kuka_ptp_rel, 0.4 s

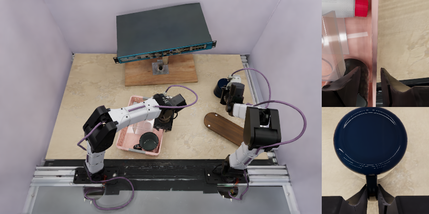R joints -7 97 42 19 0 0, 415 -350 44, 80 -9 -60, -11 -99 0, 12. L joints -57 110 88 -60 -11 -46, 207 -3 87, 23 -1 -97, -18 -98 -3, 32. Camera -160 17 970, 48 -1 -88, 0 -100 1

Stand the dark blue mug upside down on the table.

R: PTP_REL {A1 0.14, A2 -0.11, A3 0.00, A4 -0.27, A5 0.20, A6 0.06}
R: GRIP(0.0)
L: PTP_REL {A1 0.40, A2 0.59, A3 -2.63, A4 3.82, A5 -0.07, A6 0.22}
L: GRIP(28.2)
